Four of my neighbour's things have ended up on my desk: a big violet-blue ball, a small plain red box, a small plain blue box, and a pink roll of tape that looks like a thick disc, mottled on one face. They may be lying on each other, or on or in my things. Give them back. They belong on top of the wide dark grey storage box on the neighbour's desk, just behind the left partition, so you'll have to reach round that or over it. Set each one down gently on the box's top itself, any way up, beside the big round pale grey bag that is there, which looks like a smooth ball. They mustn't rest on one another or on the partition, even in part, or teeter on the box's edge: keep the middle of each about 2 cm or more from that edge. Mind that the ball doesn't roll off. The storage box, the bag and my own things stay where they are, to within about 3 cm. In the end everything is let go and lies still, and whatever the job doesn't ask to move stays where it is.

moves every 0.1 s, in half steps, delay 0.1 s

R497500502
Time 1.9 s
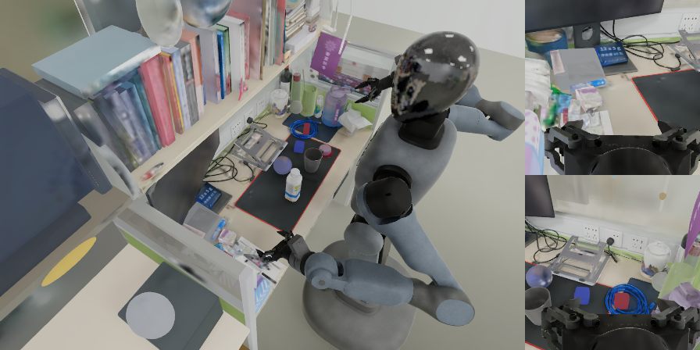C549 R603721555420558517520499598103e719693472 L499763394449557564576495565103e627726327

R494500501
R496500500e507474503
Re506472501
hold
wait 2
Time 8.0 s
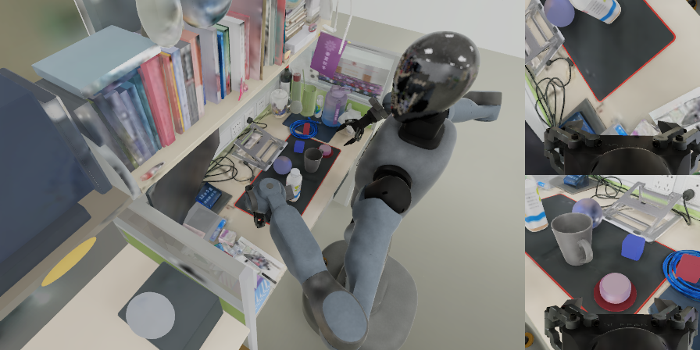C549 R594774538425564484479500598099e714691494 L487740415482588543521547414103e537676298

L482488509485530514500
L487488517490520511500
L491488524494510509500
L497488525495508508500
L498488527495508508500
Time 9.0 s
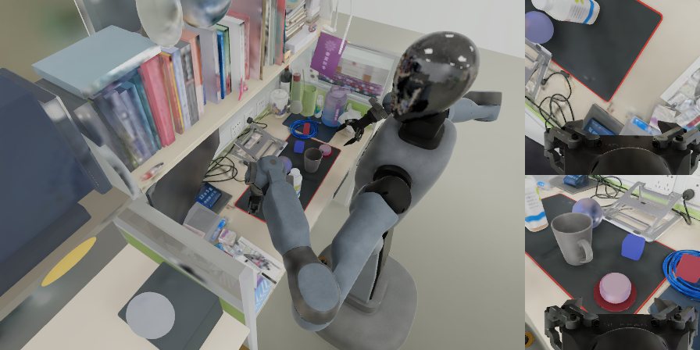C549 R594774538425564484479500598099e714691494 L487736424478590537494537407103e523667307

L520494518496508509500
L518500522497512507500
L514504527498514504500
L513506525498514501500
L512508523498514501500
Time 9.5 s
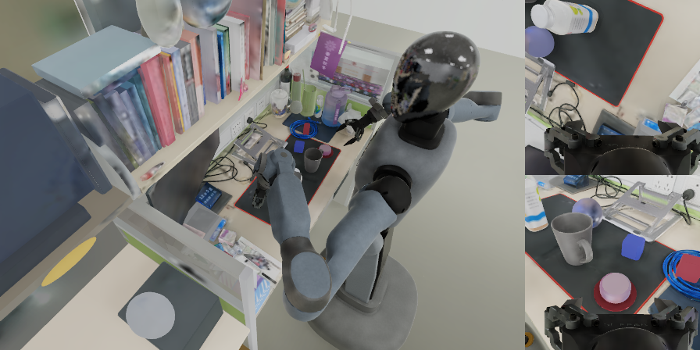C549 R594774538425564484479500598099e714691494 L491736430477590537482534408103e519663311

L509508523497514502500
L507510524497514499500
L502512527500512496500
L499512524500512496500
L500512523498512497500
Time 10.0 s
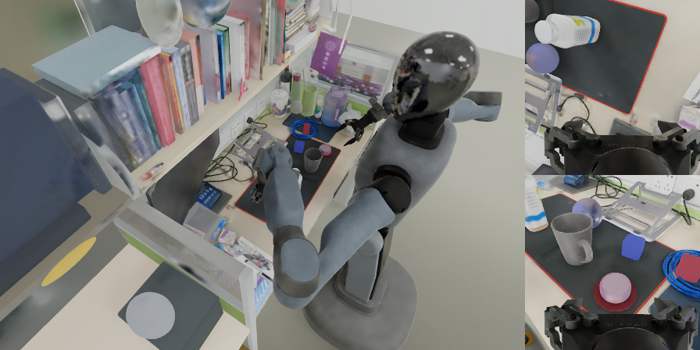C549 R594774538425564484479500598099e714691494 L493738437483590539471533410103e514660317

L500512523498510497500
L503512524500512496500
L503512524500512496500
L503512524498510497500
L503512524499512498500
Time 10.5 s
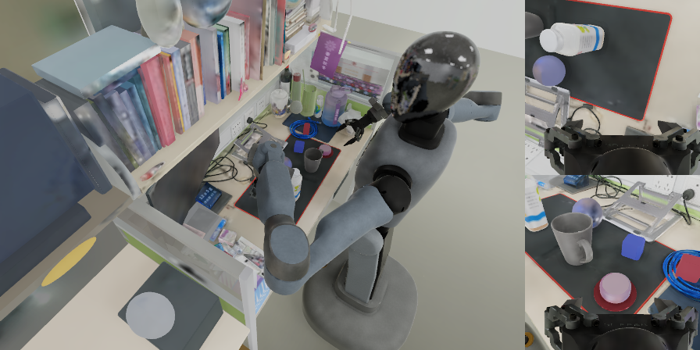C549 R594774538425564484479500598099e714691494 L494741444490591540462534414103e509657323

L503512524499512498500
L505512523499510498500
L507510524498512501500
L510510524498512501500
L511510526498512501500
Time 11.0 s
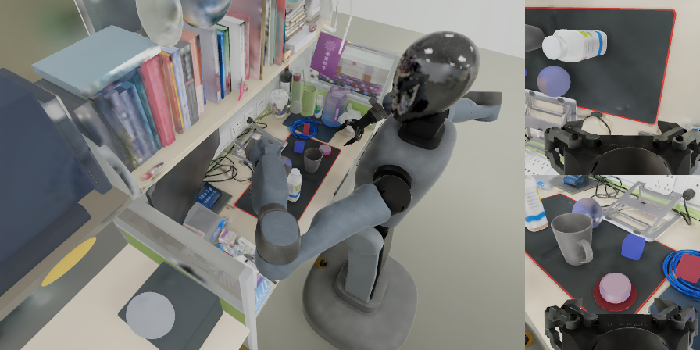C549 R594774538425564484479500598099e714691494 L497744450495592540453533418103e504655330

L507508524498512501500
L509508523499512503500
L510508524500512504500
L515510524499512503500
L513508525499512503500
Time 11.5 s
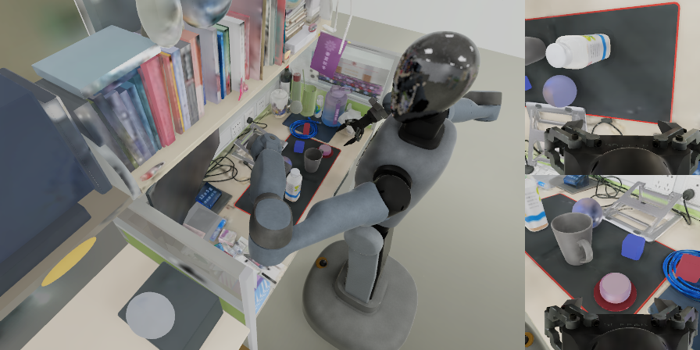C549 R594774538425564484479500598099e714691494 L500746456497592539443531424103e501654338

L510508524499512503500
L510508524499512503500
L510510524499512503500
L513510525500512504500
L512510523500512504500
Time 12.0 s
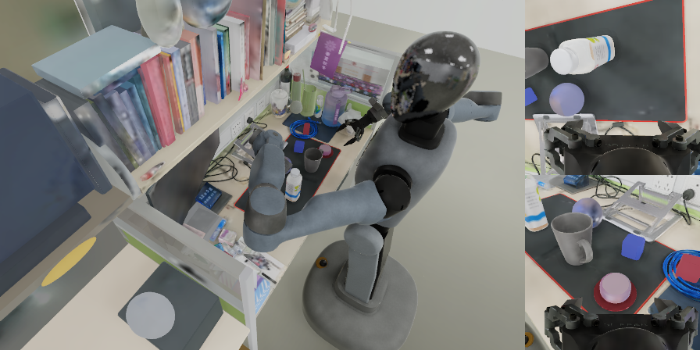C549 R594774538425564484479500598099e714691494 L503748462499592539434529431103e498653345

L512508523499512503500
L510508524499512503500
L511510526500512504500
L513510525500512504500e493488535
L515510524499512503500e494486536
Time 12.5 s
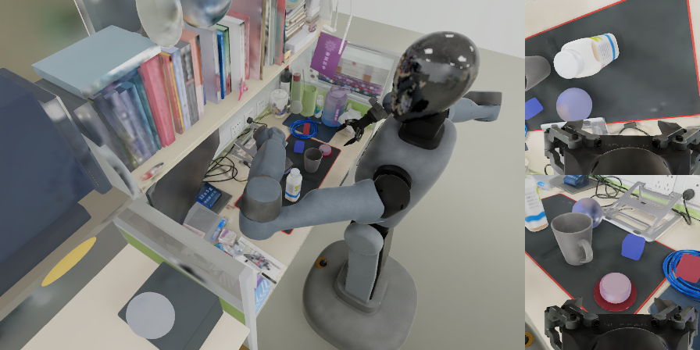C549 R594774538425564484479500598099e714691494 L507751469501592539425526439103e496653353

L508510521498510504500
L510510520499510506500
L514510522499512506500
L516510523500512504500
L513510525500512504500
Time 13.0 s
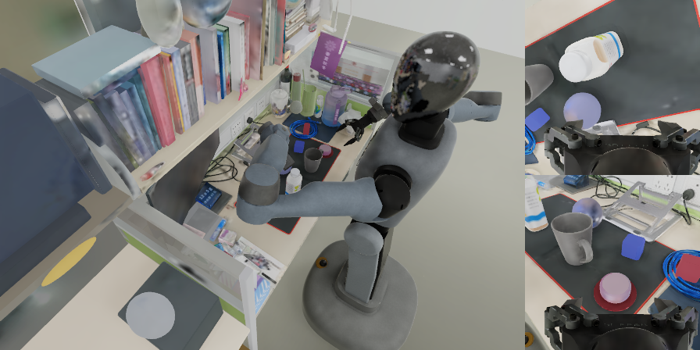C549 R594774538425564484479500598099e714691494 L510753474500592538418522447103e494651361

L514510522499510506500e499488536
L514508522499510506500e500484538
L513508520500512507500
L511510522500510507500
L515512521499510506500
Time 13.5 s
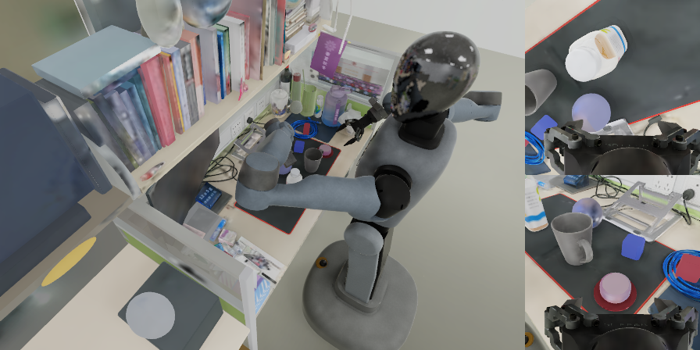C549 R594774538425564484479500598099e714691494 L514756480499593538412517455103e494649370

L514510522499510506500
L514508522500510507500
L515510524500510507500e505486539
L516510523499510506500e506484541
L510508520500510507500
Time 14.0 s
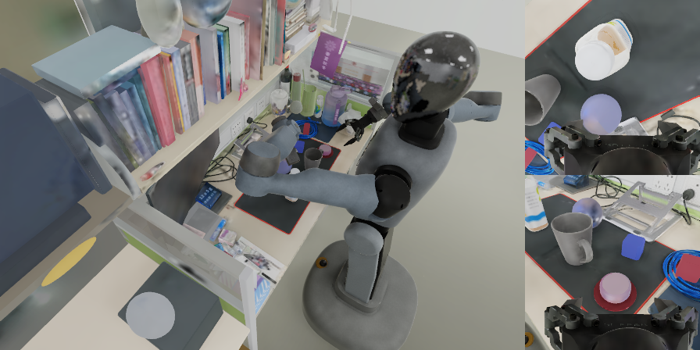C549 R594774538425564484479500598099e714691494 L518759486497593537408512464103e494648379

L508508516500508507500
L509508511498506504500
L507508512498506504500
L506506513500506504500
L507506512500506504500e507488526
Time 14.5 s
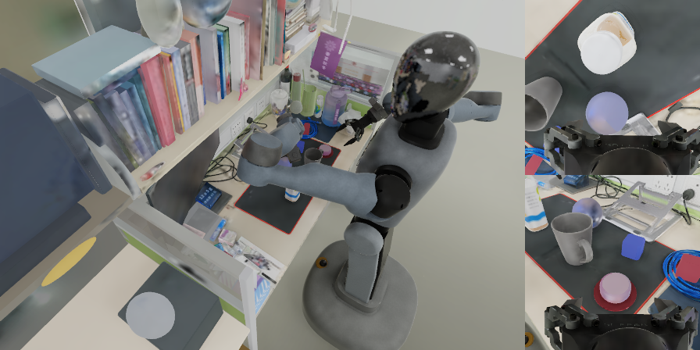C549 R594774538425564484479500598099e714691494 L520760489495593537405507470103e495647386

L509506511499504503500e510484527
L505504511498504504500
L504504510498504504500
L502504508
L502504508499504503500
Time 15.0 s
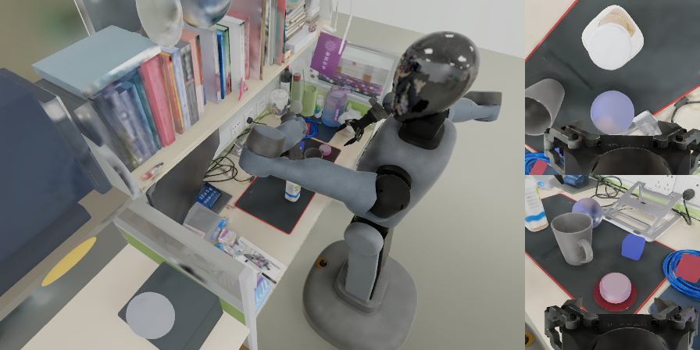C549 R594774538425564484479500598099e714691494 L522761492494593536404504473103e496645391

L504504507
L506504506499504503500
L504504507
L504504507499502503500
L504504507499504503500
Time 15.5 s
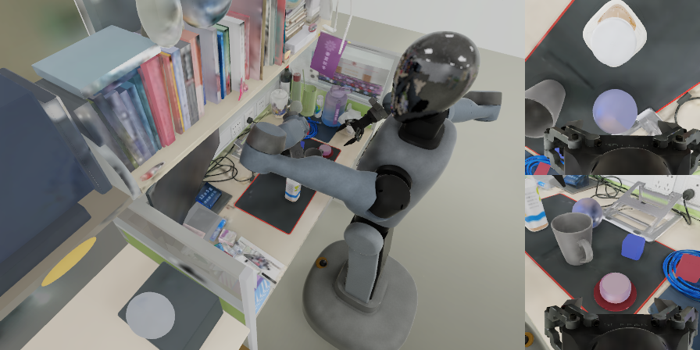C549 R594774538425564484479500598099e714691494 L523762494493593536403502476103e497645394

L505504509
L505504509499502503500
L505504509500504504500
L505502509
L502502503
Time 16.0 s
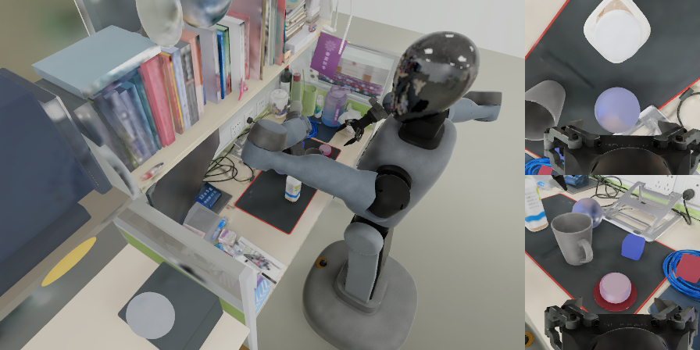C549 R594774538425564484479500598099e714691494 L524763495492593536402499479103e498646397

hold
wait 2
L500510507
L500522512
L500528512
L497522507
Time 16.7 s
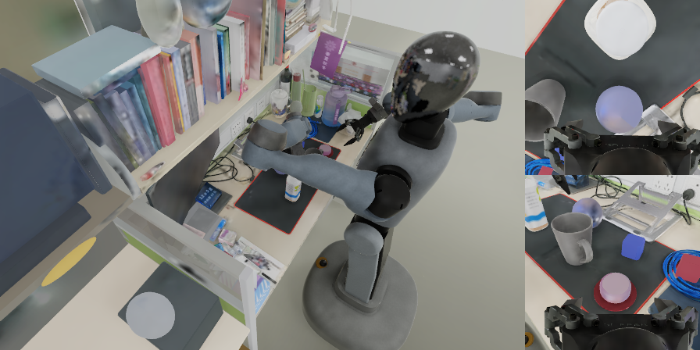C549 R594774538425564484479500598099e714692495 L525766498492593536402499479103e498648399

R493506500 L495522508
R486512497 L497526511
R483514496 L499530510
R485514498 L497528511e495536508
R485512498 L496526509e493538504
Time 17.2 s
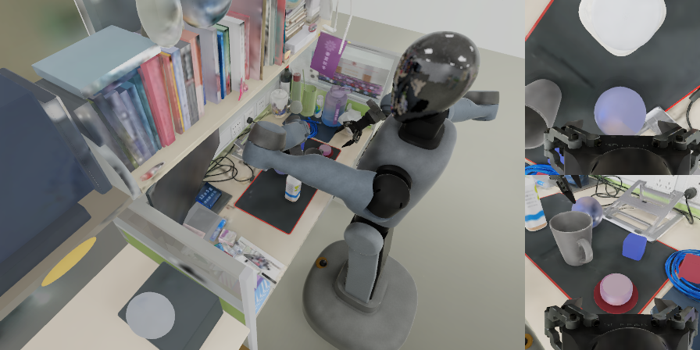C549 R591776537425564484479500598099e713692497 L524773500491593536402499480103e497653403

R482514497 L499526510
R479518496 L496526509
R477520497 L497526511
R479520496 L496528509
R480516498499500503500 L496526509e498534504
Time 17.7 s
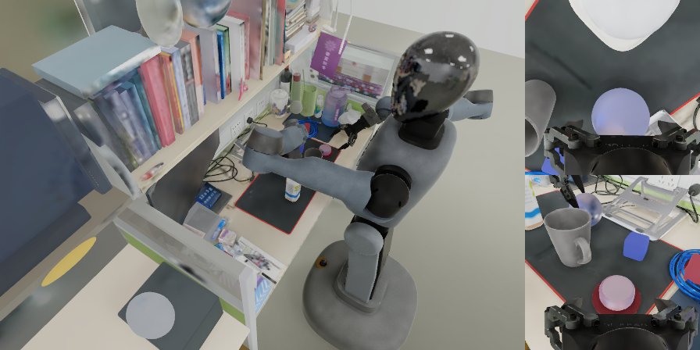C549 R586781536425564484479500598099e710694501 L523779503492593536402499479103e497660405

R480516498 L499520506e496532500
R480518498 L499514506
R477516497 L497512507
R477516497 L499512506
R477516497 L499514503
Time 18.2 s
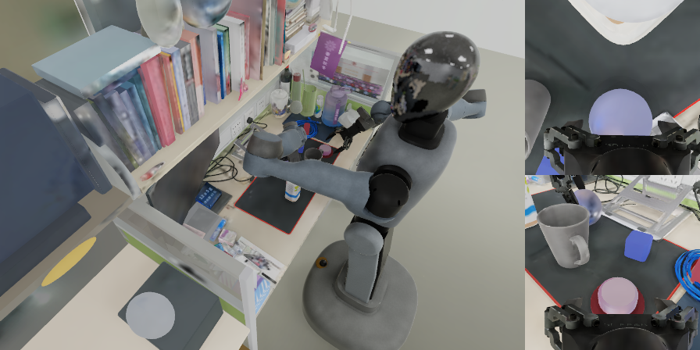C549 R581785535424563484479500598099e707697504 L523783505492593536402499479103e497665406

R480516498 L498518504e498526501
R483514499 L499520506e498530501
R491508501502500499460 L500512504499500498460
R497502502502500499460 L498502501500500500460
R498498501500500500460 L501498502500500500460
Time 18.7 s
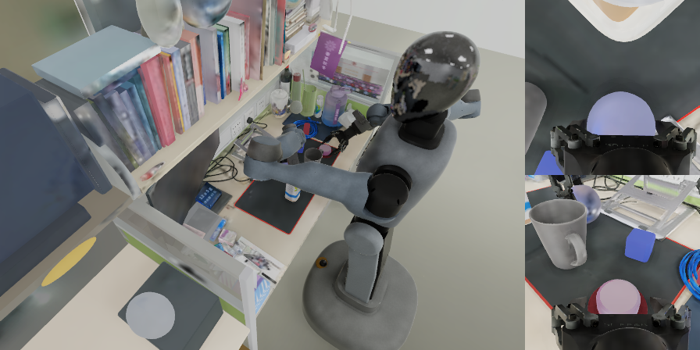C549 R578789534425564484480500598069e705699507 L523786505492593536402499479089e497669406

R497498499500500500460 L501500502500500500460
R497498499500500500460 L501500502500500500460
R497498499500500500460 L501500502500500500460
R497498499500500500460
R500480500 L500482500
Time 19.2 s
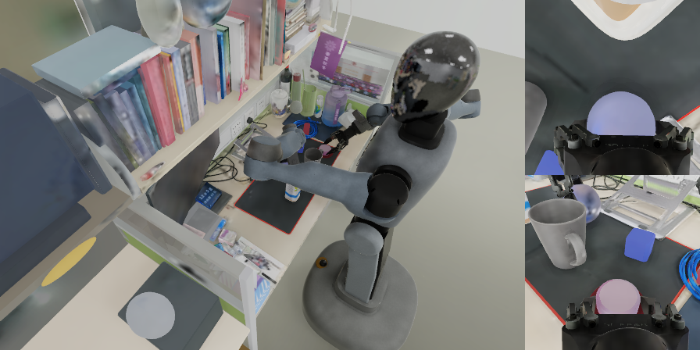C549 R578788534425564484480500598061e706698507 L523786505492593536402499479089e497668406

R500464500 L500464500
R497440499 L499438503
R499426498 L498426501
R497450499 L499450503
R499484498 L500484500
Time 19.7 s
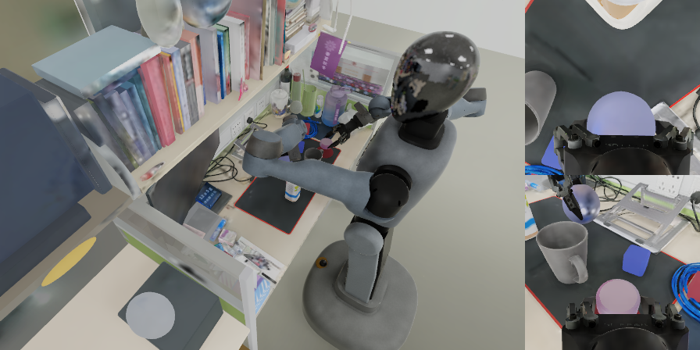C549 R577776535425564485479499598061e708695505 L523774506492593536402499479089e496662404

R502500496 L502502496
hold
hold
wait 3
R488486507497496502490 L487478487
R476472515494494501490 L476456472499498503490
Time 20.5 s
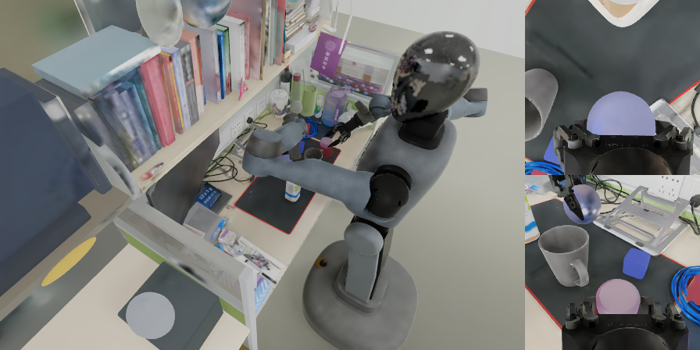C549 R577775534424563482478502598061e706694507 L522773504492593535402499479089e496659402

R458452519491490501490 L461438459499494506490
R446440512487484501490 L459430448497496507490
R455456504492486502490 L467448462499498506490e507436465
R476482499496492500490 L486470481500498504490e512448488
R483494487494494499490 L490482480
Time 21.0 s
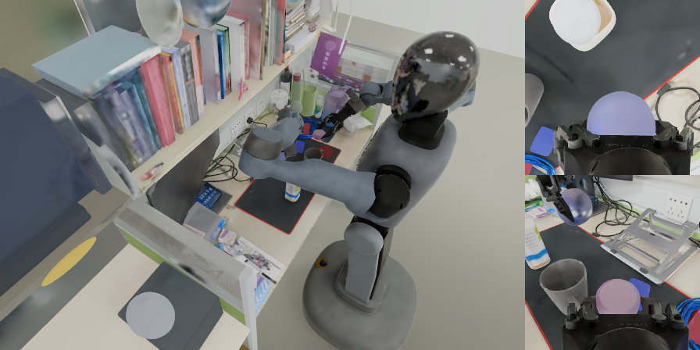C549 R567764534426560469469510594061e699690519 L513760494486593533403495475089e496648392

R478490490496492500490 L489482481498498504490
R478488490496492500490 L485480483e510466489
R480490491497492499490 L488480484e513462490
R479488489496492500490 L485480483499498503490
R484492493497494499490 L490486487
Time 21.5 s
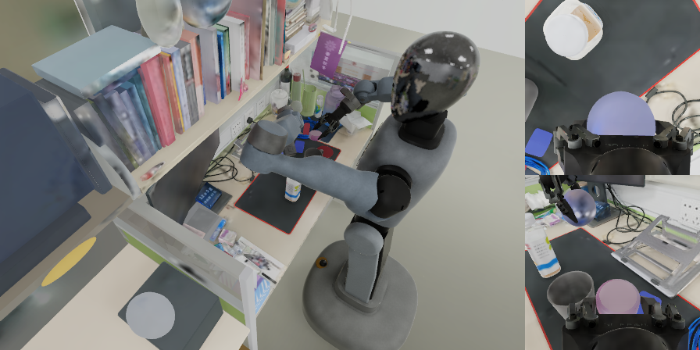C549 R561760531428558461462514591061e693685526 L510756489484594531404492473089e498640389

R486496492499496498490 L490484487499500503490
R483496484498496501490 L490482483499498503490e514466492
R482496483498494501490 L487480482500498504490e516460492
R481496481498494501490 L487480482
R482496485500494500490 L489482481499498503490
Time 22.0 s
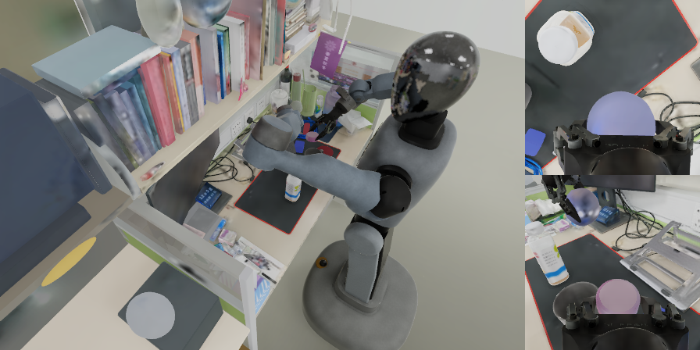C549 R556759526430556456458516589061e688680531 L507751485481593531404490472089e500634386

R481496484500494500490 L487482482e514470489
R477492481497494502490 L490480483499500503490e518466491
R483492487 L490484487
R484494489 L493486488499498503490
R485496483501498502490 L490484483
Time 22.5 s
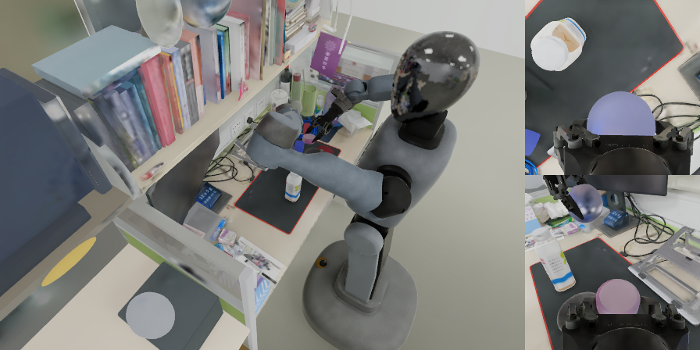C549 R552758522431556453454518587061e686688531 L504747481479593530405488471089e503628382

R483494475 L489480481499498503490e517468490
R484494477499498503490 L489480481498498504490e521464492
R483494475499496503490 L488480484
R484498477 L487482482500500504490
R483494475498498504490 L486480481e519472486
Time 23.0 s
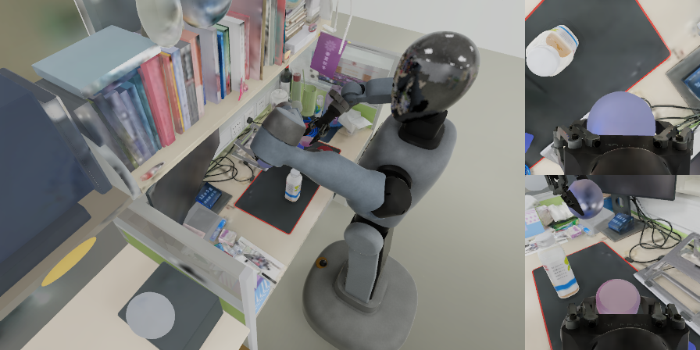C549 R548757516432554451452518586061e685693531 L501743476476593529406485469089e506622379

R487496482 L493484488499498503490e521470496
R487500482499498503490 L488484488
R484500482499496503490 L489484486499500503490
R481500477499494503490 L487480482499498506490e520474487
R480500479499496503490 L489478481e525468492
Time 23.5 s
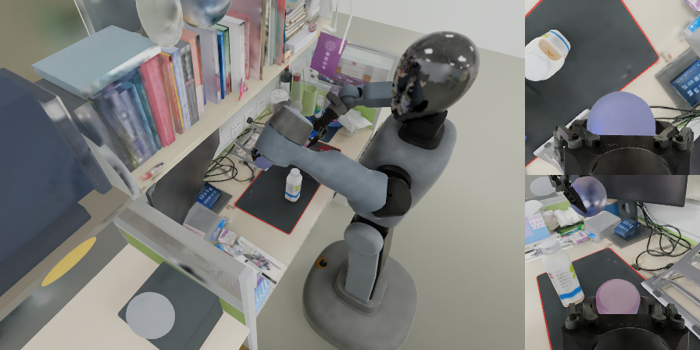C549 R544756510432551448449517584061e682700530 L498739472473592527407482468089e509618375

R480498479497496502490 L488478484500500504490
R482500478497496502490 L485480483
R481500481499496503490 L489480481498500504490
R489502486 L490484487e525472499
R486504485499496503490 L490484487499498503490e528470499
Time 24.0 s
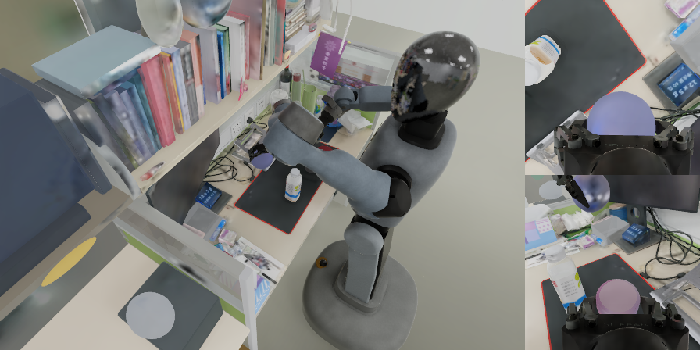C549 R540756505433549445446518582061e678707529 L496734467471592526407480468089e514613371

R482506483498492501490 L485482483500498504490
R480506482498492501490 L486480485500498504490
R476504487501492502490 L488480484500498504490e525476492
R478508483498492501490 L487480482500500504490e531472493
R478506483498492501490 L487480482499500506490
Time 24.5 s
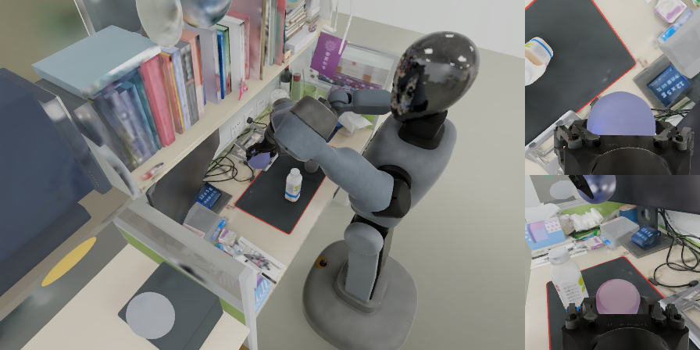C549 R535757500436547439439518577061e672713529 L493729463467591526409477466089e519607369

R479508485500492500490 L485480483
R484504489501494502490 L490484487499498503490
R484506489500494500490 L487484487e528478499
R480508486500492500490 L489482486499498506490e533474501
R477508486500492500490 L483478484500498507490
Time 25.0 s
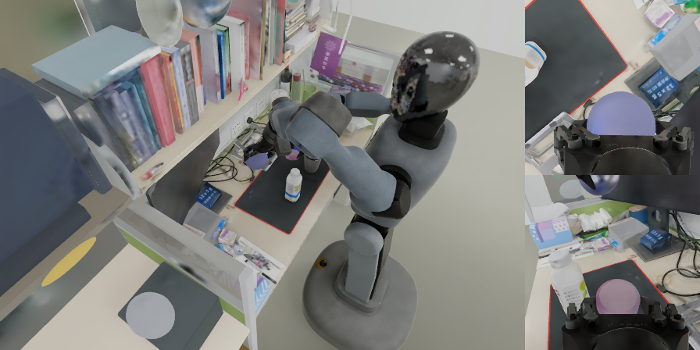C549 R530758495441547434433518573061e664719529 L489725459464590524410473465089e525603367

R477510486502494499490 L488480484
R477510486502492499490 L485480483499500503490e529480494
R478508483500492500490 L486478485499498506490e537474503
R476508487500494500490e466504506 L483478484500498507490
R484506489500494500490e475498508 L487486487
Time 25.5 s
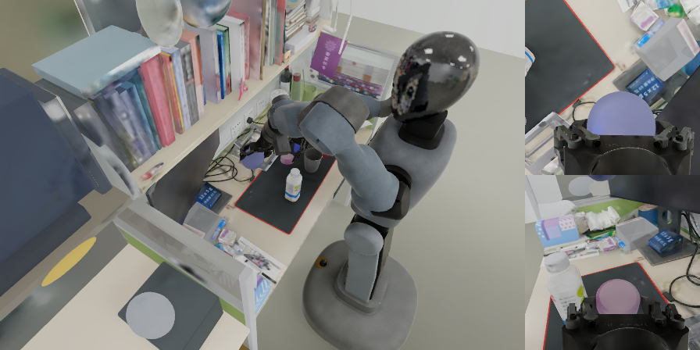C549 R525760490446547431429518568061e656723529 L486720455460589524411470464089e531599365

R483506492503494501490 L489486486499498503490e529482501
R479510489504494500490 L489482486e538476505
R478510483502494499490 L485476483499498506490
R477510486502494499490 L482478483499498506490
R477512486503494498490 L485480483500500504490
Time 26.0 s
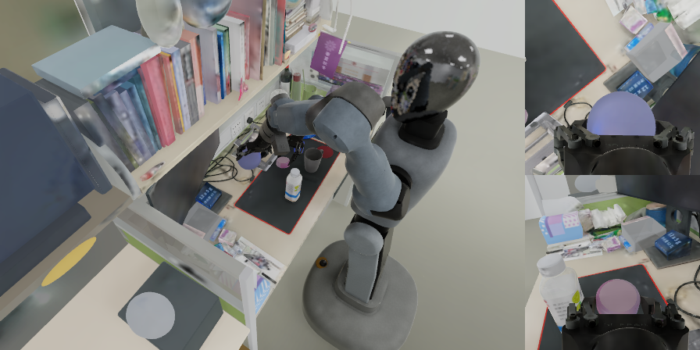C549 R520762487450548428425516564061e648724530 L483716451458588522413467463089e537595363

R477510486503494498490 L485480483500498504490e533484496
R477510486502494499490 L487480482e541478505
R483508492502496499490 L488482488
R483510492504496500490 L487484487500498504490
R481512488504496500490 L486480485
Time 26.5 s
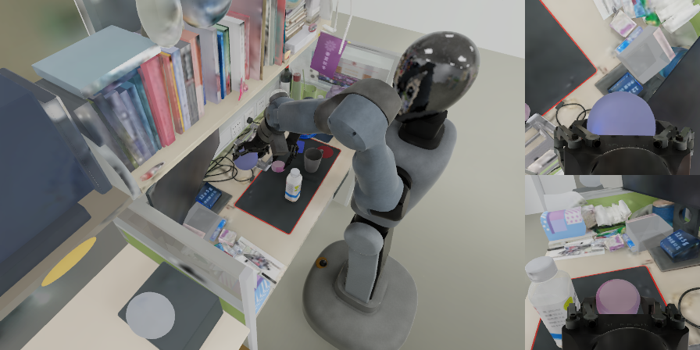C549 R515764483454551428422515561061e640726530 L480712447455587522414465462089e543593361

R478512483504496500490 L487480482500498504490e530488496
R479514485504496500490 L485480483500498504490e534486502
R477512486504496500490 L487478482499498506490
R478512488503496498490 L484478482
R477512486503494498490 L484480482500500504490
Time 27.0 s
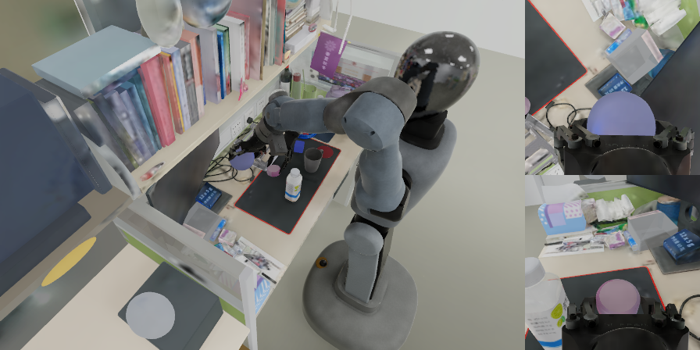C549 R509766479457553427420514558061e633727529 L477707442452585521416462461089e548591360

R483510492 L488484488e524492501
R485508491504498500490 L492486486499498503490e530488507
R484512489507498500490 L487482482499498506490
R480512482 L486480481
R479512485504498500490 L487480480500498504490
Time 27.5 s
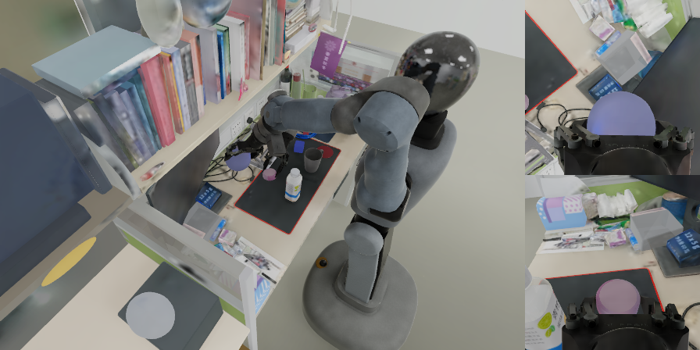C549 R505769475459556428418512556061e626727528 L474703438450584520417460460089e553590358

R480514486506498499490e475494501 L486478481e527492498
R477512486506498501490 L487480482500498504490e529492501
R479512485506498501490 L484478482
R484510489 L489484486
R485510488504500500490 L489484486499498503490
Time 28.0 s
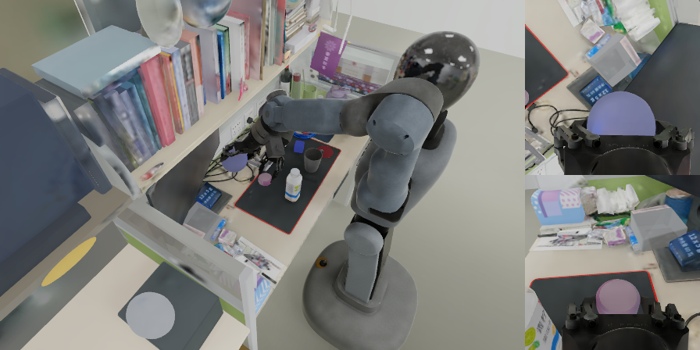C549 R500771470460558429417509555061e621728527 L471699433447583519419458459089e558589355

R483514487506500501490 L487482482e523494500
R481512481 L486480481500500504490e527494498
R480512482506498501490 L483478480501498506490
R479512485506498501490 L487482480
R480510482506500501490 L487482480499500503490
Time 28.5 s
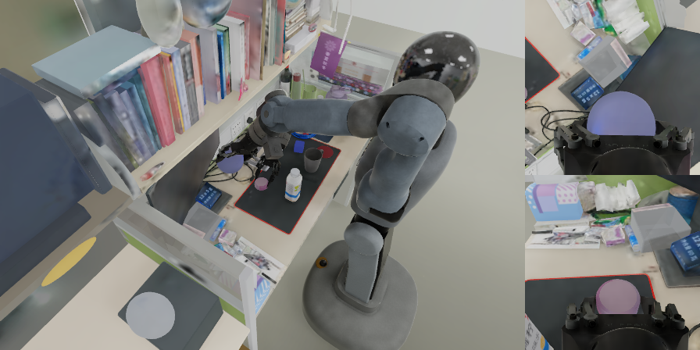C549 R495774466460560431416506554061e616729525 L468695428445581519421456458089e562588354

R481514484 L487480480500498504490e522496498
R484510486503500501490 L489484486e523494507
R487514489506500501490 L490486483
R484518489 L487486480498500504490
R484518482504500502490 L485480479
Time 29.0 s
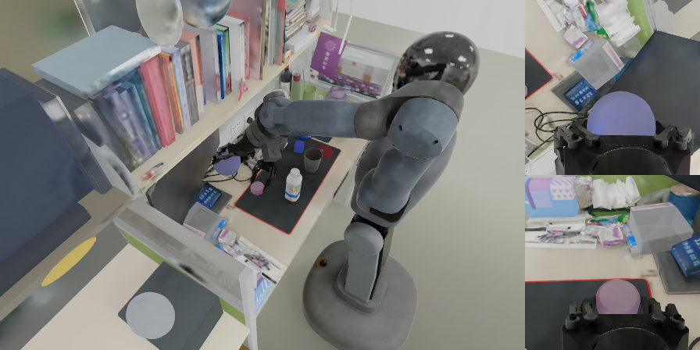C549 R491777461460562433416504554061e612730522 L465692423443580518422454458089e565588352

R484520486 L486482478
R486522485503500501490 L485482479500500504490e520498497
R485524483503500501490 L485482479e523496503
R485522483504500502490 L486482478
R489516490 L488484484
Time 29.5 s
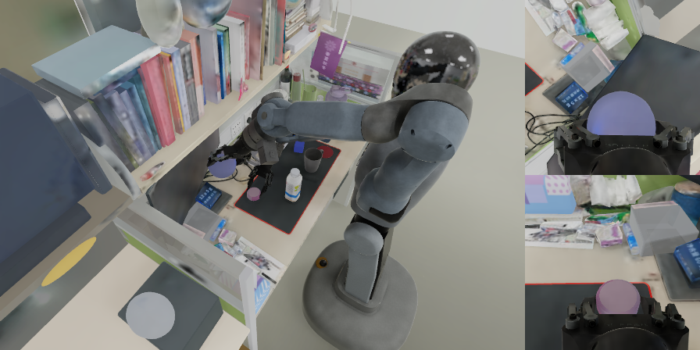C549 R487781457458563435416501554061e609731519 L463688417441579518423452458089e569588350

R495514496 L488484484500498504490
R498514501 L487484480
R499516503e499494506 L488486477
R501516502e499494506 L485484476499500503490e514498501
R500514507 L484482477e518496506
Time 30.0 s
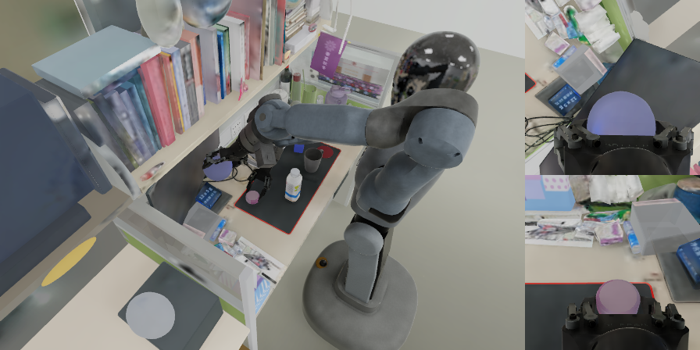C549 R487784455458563435416501554061e608732519 L460685412440578517424451458089e570589347

R498514508 L484482477498500504490
R499516506 L484482477
R499512503 L488486484
R500510500 L487486482499500503490
R500508500 L486486478
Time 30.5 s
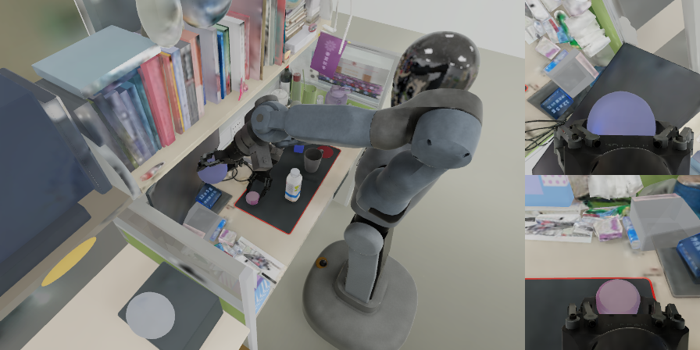C549 R487786456458563435416500554061e608732519 L457683407438577516425448459089e572589347

R501508502 L485484476499500503490
R501508502 L484484477499502503490e511500498
R499508503 L484484477e510500501
R499510503 L483482475498500504490
R498510501 L484482477
